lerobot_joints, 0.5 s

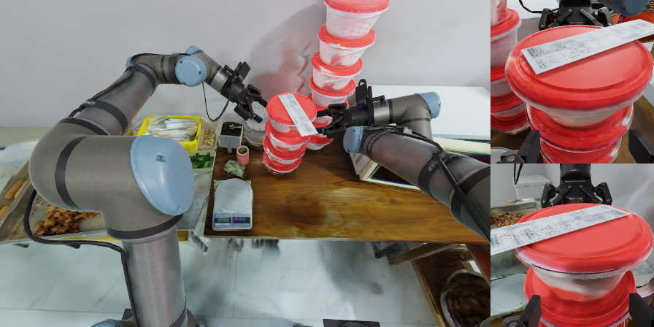R joints -91 -111 -102 -32 153 -61, 628 -214 291, 23 89 -39, 97 -26 0, 88. L joints -90 -125 -61 -104 37 115, 672 -43 293, -22 -81 -54, -96 26 1, 88. Camera 80 -4 767, 60 4 -80, 4 -100 -2
{"right_j1.pos": -91.1, "right_j2.pos": -110.7, "right_j3.pos": -101.6, "right_j4.pos": -32.0, "right_j5.pos": 152.5, "right_j6.pos": -61.2, "right_grip.pos": 100, "left_j1.pos": -89.8, "left_j2.pos": -125.2, "left_j3.pos": -60.8, "left_j4.pos": -104.1, "left_j5.pos": 36.8, "left_j6.pos": 114.6, "left_grip.pos": 100}

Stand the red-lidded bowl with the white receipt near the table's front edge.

{"right_j1.pos": -89.1, "right_j2.pos": -112.0, "right_j3.pos": -101.6, "right_j4.pos": -27.4, "right_j5.pos": 151.6, "right_j6.pos": -57.5, "right_grip.pos": 100, "left_j1.pos": -91.5, "left_j2.pos": -125.2, "left_j3.pos": -62.3, "left_j4.pos": -100.4, "left_j5.pos": 36.2, "left_j6.pos": 112.0, "left_grip.pos": 100}
